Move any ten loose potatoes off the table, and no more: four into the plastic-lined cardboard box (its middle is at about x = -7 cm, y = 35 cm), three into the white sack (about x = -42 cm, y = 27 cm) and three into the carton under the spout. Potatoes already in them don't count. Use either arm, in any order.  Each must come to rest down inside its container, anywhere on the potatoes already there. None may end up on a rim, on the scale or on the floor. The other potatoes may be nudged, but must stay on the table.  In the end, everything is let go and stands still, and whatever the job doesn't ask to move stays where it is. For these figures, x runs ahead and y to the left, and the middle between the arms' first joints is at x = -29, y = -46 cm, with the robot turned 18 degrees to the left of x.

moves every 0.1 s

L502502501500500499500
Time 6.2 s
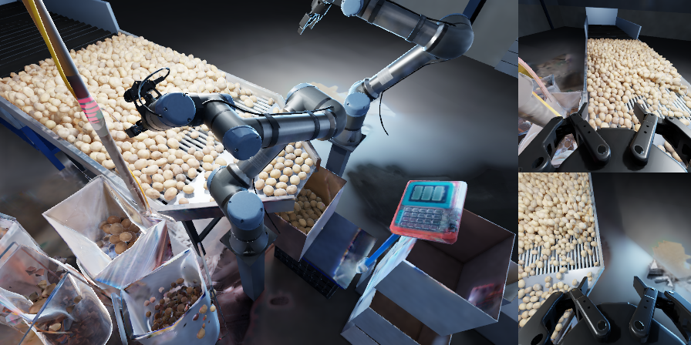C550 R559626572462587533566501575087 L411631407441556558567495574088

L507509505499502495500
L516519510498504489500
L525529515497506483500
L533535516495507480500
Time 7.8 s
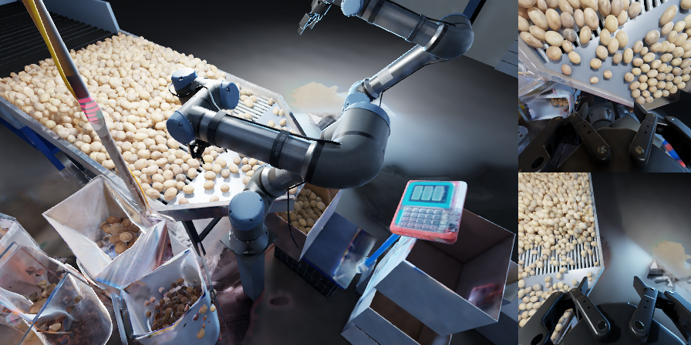C550 R559626572462587533566501575087 L463674405514599491585493552088

L506503493491505500500
L502500497496502500500
hold
hold
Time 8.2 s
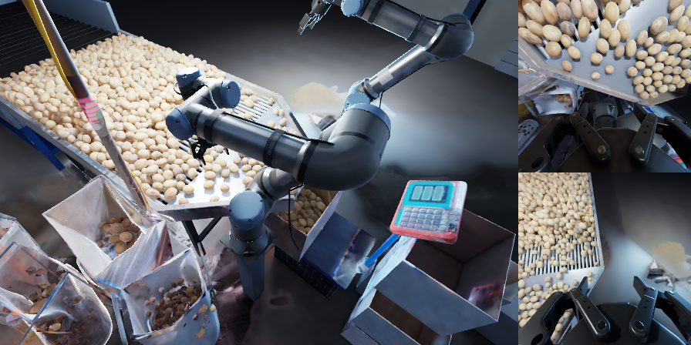C550 R559626572462587533566501575087 L464674403513598485586496550088

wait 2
L499503502500499501500
L497512504501495502500
L495525508501489504500
L494537510501483505500
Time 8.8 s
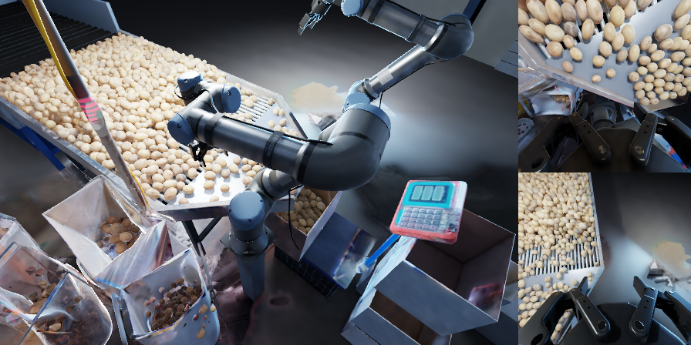C550 R559626572462587533566501575087 L462679405511599488582498558088

L494546513501478506500
L496552513502475506500
L500555512503473507500
L503555510503473506500
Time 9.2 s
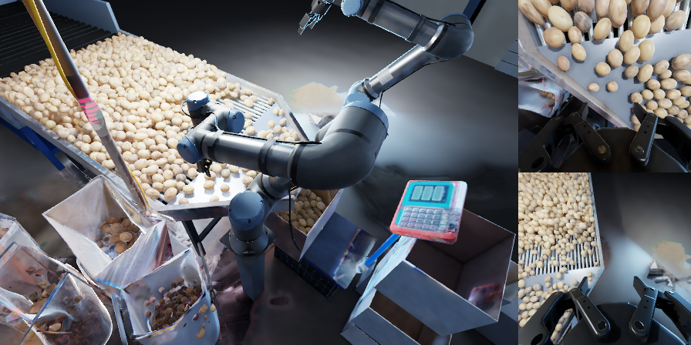C550 R559626572462587533566501575087 L461698410506600494559502580088

L506552508503474506500
L508546506503476505500
L510538504503480504500
L509529502503484502500
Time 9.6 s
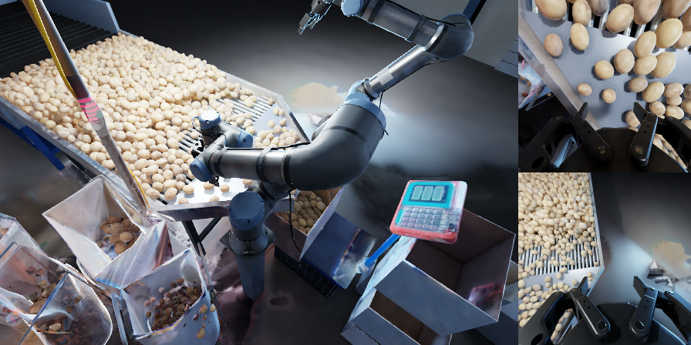C550 R559626572462587533566501575087 L464714412501600499534501594088

L506518500502490501500
L503508500501496501500
L501502500
hold
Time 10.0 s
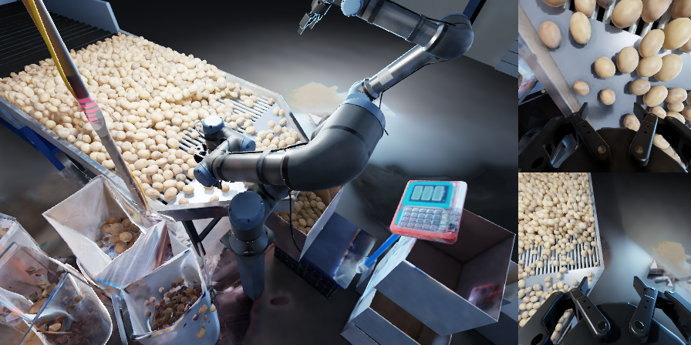C550 R559626572462587533566501575087 L465717412500600500528500596088

hold
hold
L500507499500496500471
L499512498500493500471
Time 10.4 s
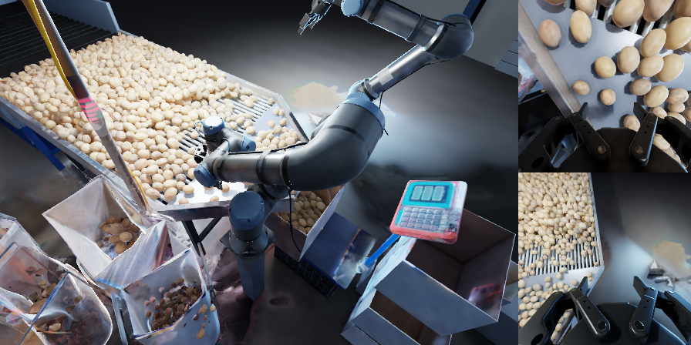C550 R559626572462587533566501575087 L465718412500600500526500597080

L498516498500491500471
L498516498500492500487
L499516499500495500500
L500516499
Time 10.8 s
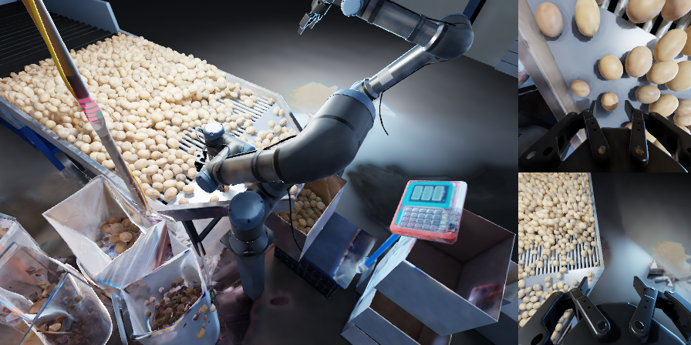C550 R559626572462587533566501575087 L464724412500600500517500598059

L500516500
L500516500
L500512500
L501507500
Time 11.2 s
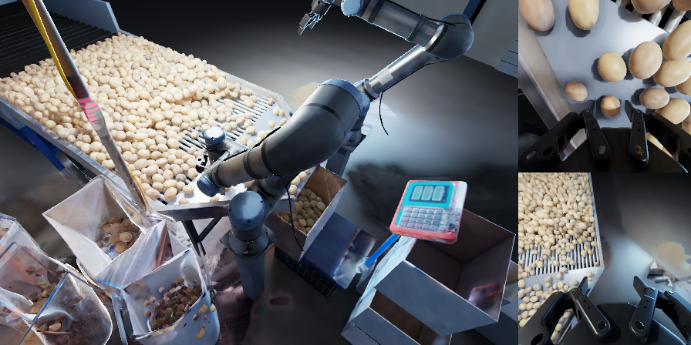C550 R559626572462587533566501575087 L464729412500600500517500598059

L500503500
hold
L500500500500500499460
L501499500500500499460
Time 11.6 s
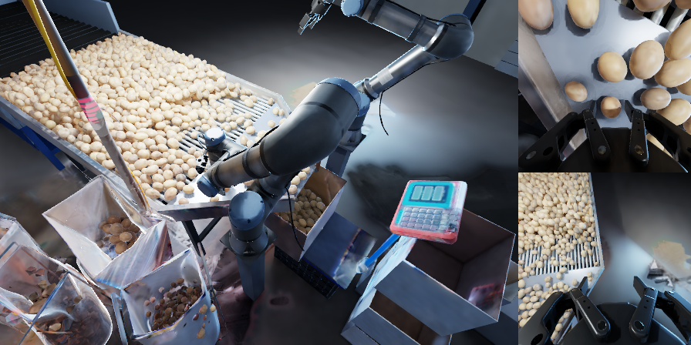C550 R559626572462587533566501575087 L465730412500600500517500598051

L500498500500500500460
L499498501500500501460
L499498501500500500462
L500498500500500500462
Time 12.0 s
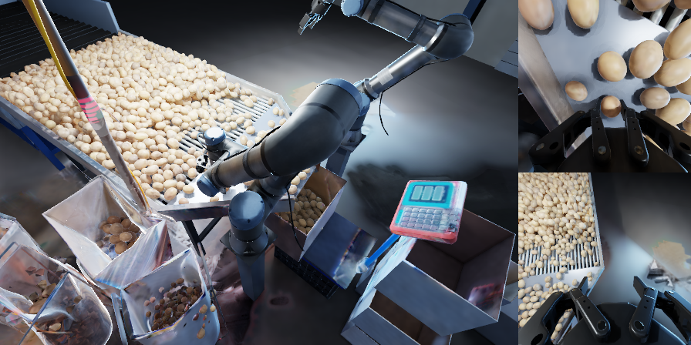C550 R559626572462587533566501575087 L465729412500600500517500598039

L499483500500500500462
L499470500
L494454492500497500490
L489450484500494499490
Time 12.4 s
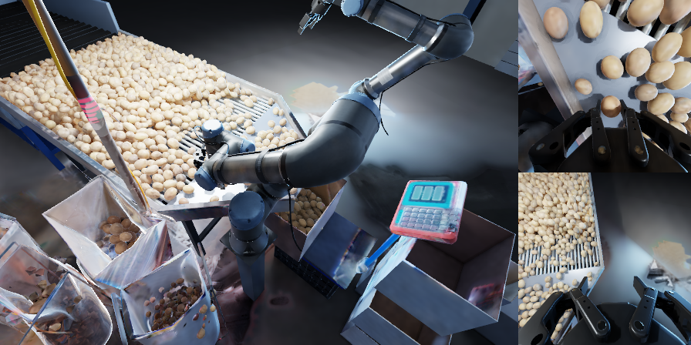C550 R559626572462587533566501575087 L464718410500600500515500599039

L481451471500490499490
L477458464501487498490
L478463456500485498490
L480463455500485498490
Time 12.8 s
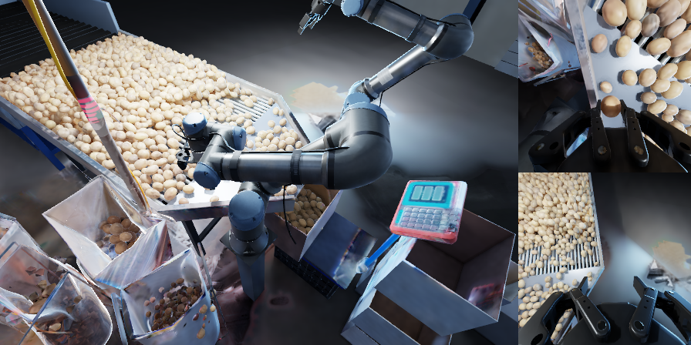C550 R559626572462587533566501575087 L456702397503600500499500600039

L484464453500486498490
L485464452500486498490
L487464451500486498490
L488464450499486498490
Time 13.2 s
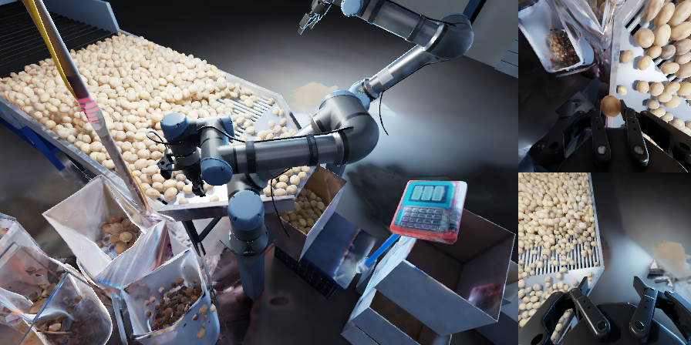C550 R559626572462587533566501575087 L450689379506600501481500598039

L489465450499486498490
L490465450499486497490
L492468455500487498490
L493472459500488498490
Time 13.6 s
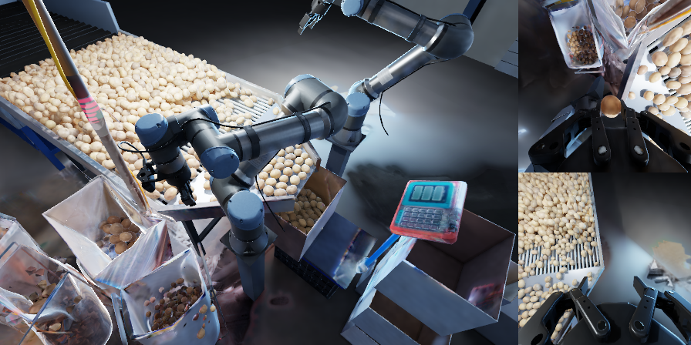C550 R559626572462587533566501575087 L446677361508600501464502593039

L496484477500493499490
L498493490499497499490
hold
hold
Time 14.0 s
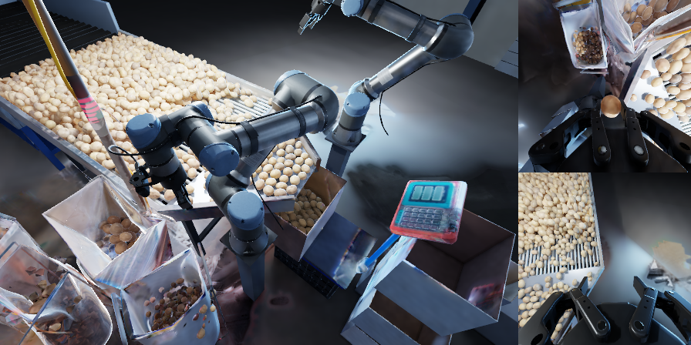C550 R559626572462587533566501575087 L445674357509600501460503592039

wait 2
L498501499
L493503495501502500490
L485507489502503501490
L477511483502505501490
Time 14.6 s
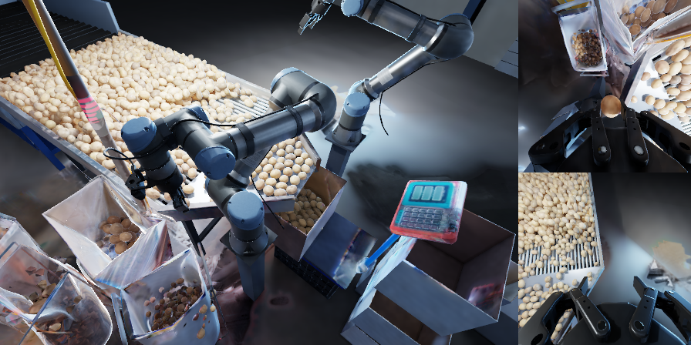C550 R559626572462587533566501575087 L442675355508600502463501593039

L470517478502506501490
L464522473503508501490
L460529468504509502490
L459534464504510503490
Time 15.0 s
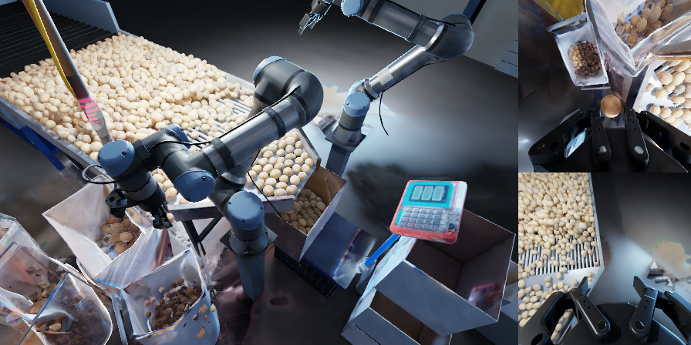C550 R559626572462587533566501575087 L428683344506600505472497596039

L459541461504511504490
L460547459504511504490
L461554458504512504490
L465559459503513504490
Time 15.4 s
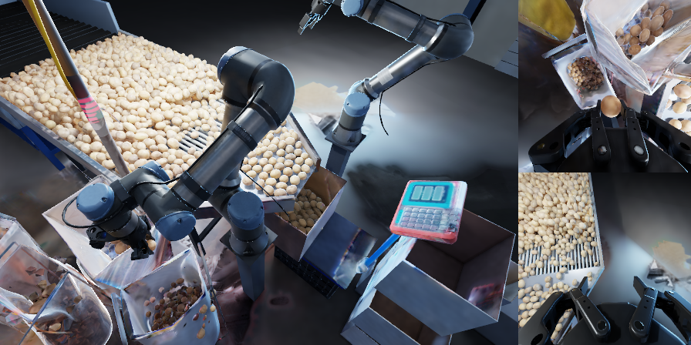C550 R559626572462587533566501575087 L412701329502600509487492599039

L470564460503514505490
L475567463503514505490
L481569466503513506490
L486570471503513506490
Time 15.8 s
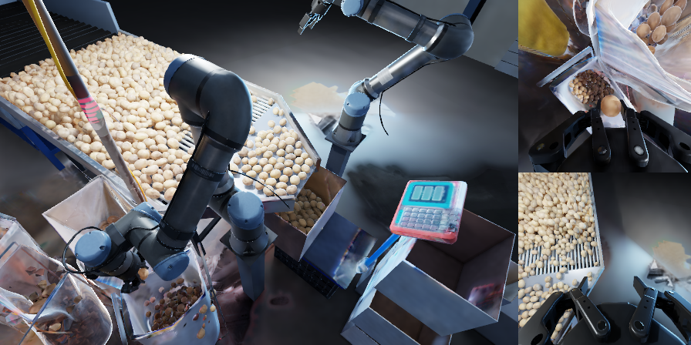C550 R559626572462587533566501575087 L403722317498599512503488599039

L492570476502513506490
L496569481502514506490
L500566486501513506490
L504562490501512506490
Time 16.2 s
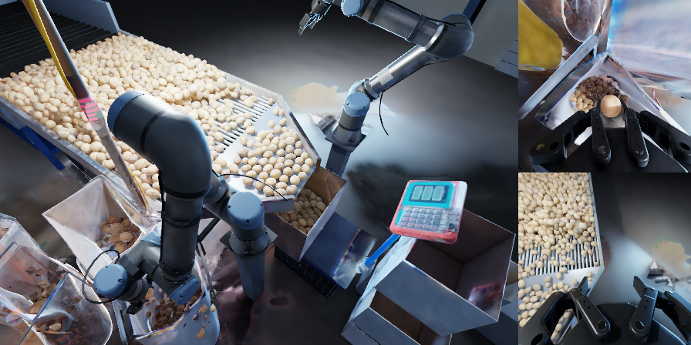C550 R559626572462587532566501575087 L401750308491598515523487596039

L506557495501511506490
L508551498501511506490
L509545502500510505490
L509538504500508504490
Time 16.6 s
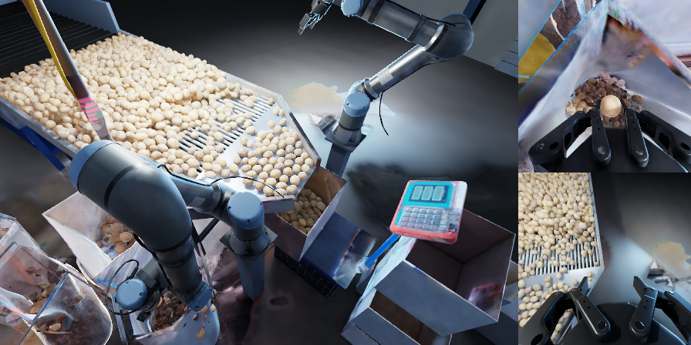C550 R559626572462587532566501575087 L403768307486598517537489592039

L509532505500507503490
L507525504500505503490
L506518504500504503490
L504510503
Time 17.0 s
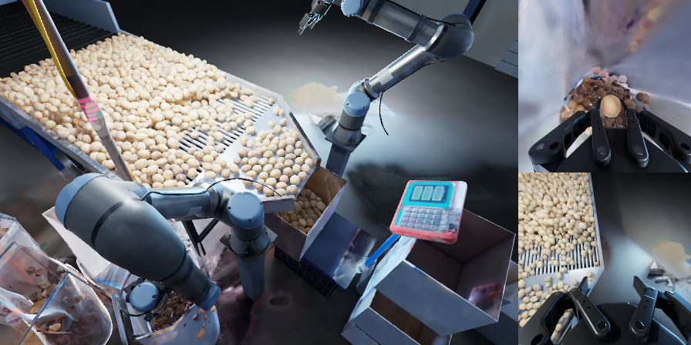C550 R559626572462587532566501575087 L406777308484597518543491590039

L502504502
L501501502
hold
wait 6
L500499500500501500514
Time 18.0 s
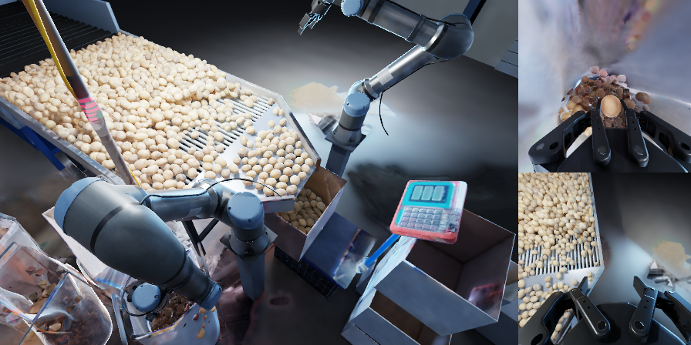C550 R559626572462587532566501575087 L406778309483597518543491590039

L500499500500501500511
L500498500500500500511
L499497499499500500507
L506485504
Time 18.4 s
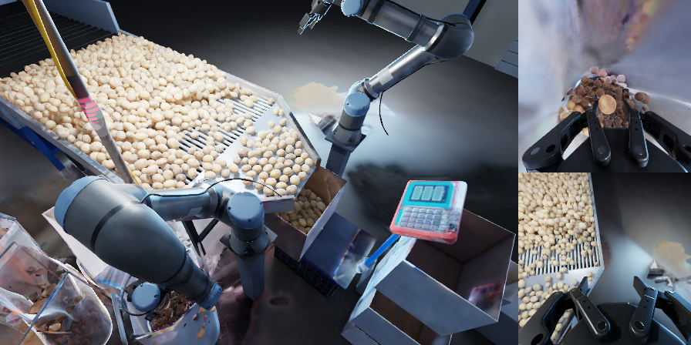C550 R559626572462587532566501575087 L406777309484597518543491590050

L514474508
L523458513
L525451515
L526447520499501500500
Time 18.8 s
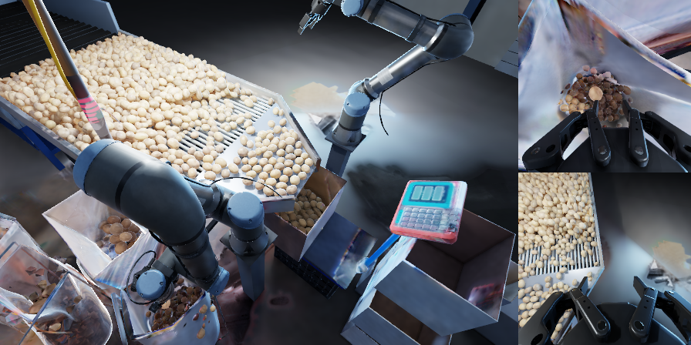C550 R559626572462587532566501575087 L414762314484597518544491589050

L525448523499503500500
L522451530497507500500
L519452534496510500500
L516457541495513500510
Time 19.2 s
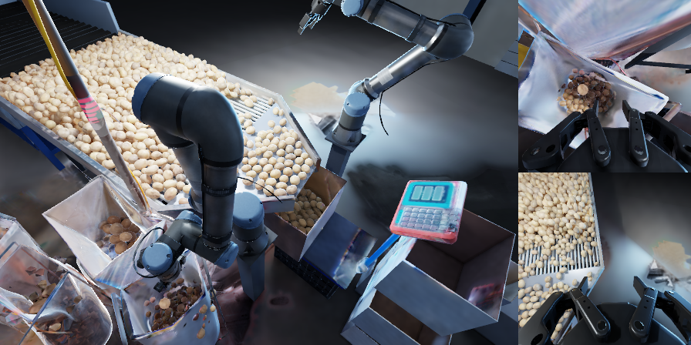C550 R559626572462587532566501575087 L422744326485598516552494585050

L514459543495514499510
L512462548494516499510
L511463549494517499500
L510465550494518499500
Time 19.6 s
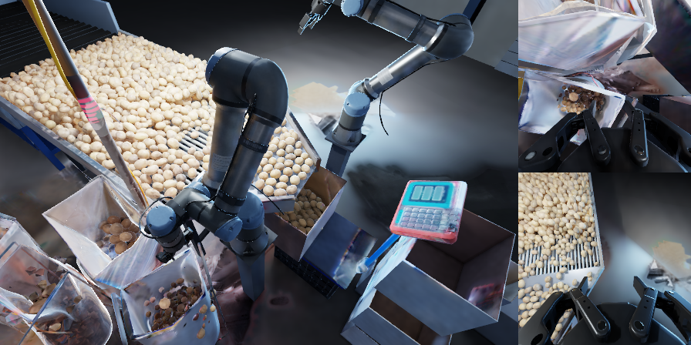C550 R559626572462587532566501575087 L427730343489599512568498573060

L510465550494519498500
L509464550494519498500
L509464550495518498500
L509464550495518498500
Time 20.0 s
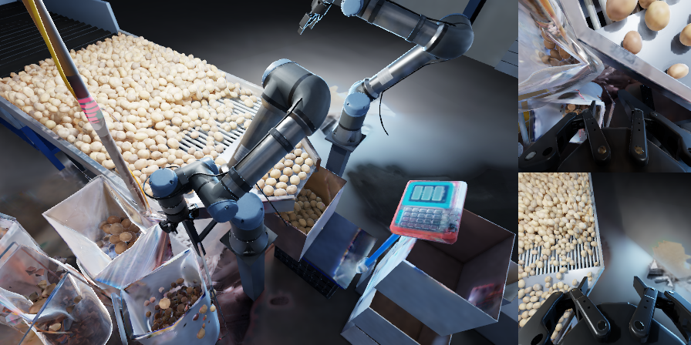C550 R559626572462587532566501575087 L431718362494600507583501555060

L509464550495518498500
L509464550495519498500
L509464550496518498500
L509468545496517497500
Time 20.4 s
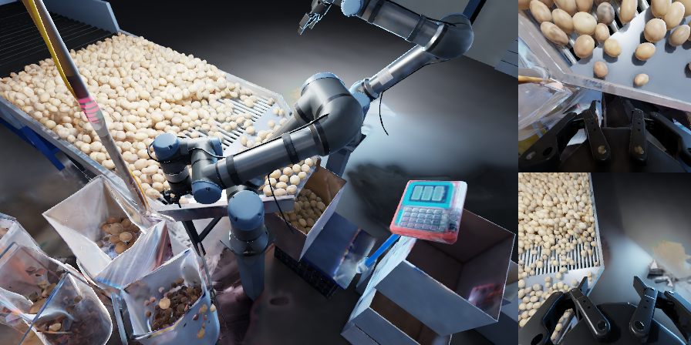C550 R559626572462587532566501575087 L435705380498600502594501535060

L508471541497515497500
L505483523498509498500
L502492510500503500500
hold
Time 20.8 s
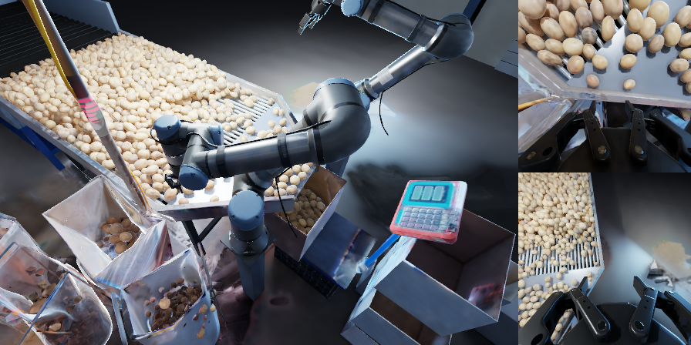C550 R559626572462587532566501575087 L437699389500600500597500525060

hold
hold
hold
L509512506
L531538521500501500500
